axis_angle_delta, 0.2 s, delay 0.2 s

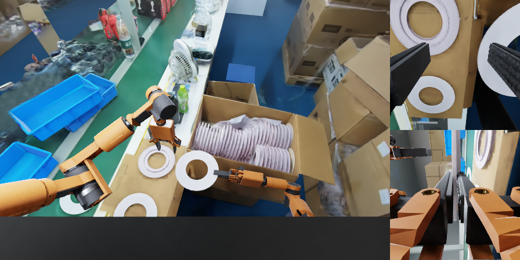R 392 -102 138, 20 98 -4, -1 -4 -100, 4. L 470 119 215, -1 0 -100, -19 -98 0, 63. Base. Camera 59 0 924, 59 0 -81, 0 -100 0

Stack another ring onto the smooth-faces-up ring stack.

right position: 0.0 0.0 0.0; rotation: -0.23 0.97 -0.08 0.1; gripper: 0.0
left position: -4.0 -5.5 0.5; rotation: -0.56 -0.32 -0.76 0.4; gripper: 6.4
base: 0.0 0.0 0.0
